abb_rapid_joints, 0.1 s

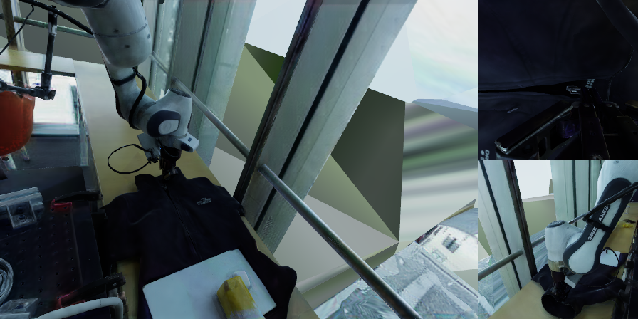R joints 27 53 -1 -99 2 154 22, 582 277 53, 1 2 -100, -3 100 2, 5. Camera 297 -409 631, 58 66 -48, 82 -50 29
MoveAbsJ [26.6,53.3,-1.4,-99.3,2.3,154.1,21.7], vmax, fine, tool0;
g_MoveTo 5.0;

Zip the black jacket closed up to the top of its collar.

MoveAbsJ [29.7,55.0,-2.4,-95.4,2.4,151.0,25.6], vmax, fine, tool0;
g_MoveTo 0.0;
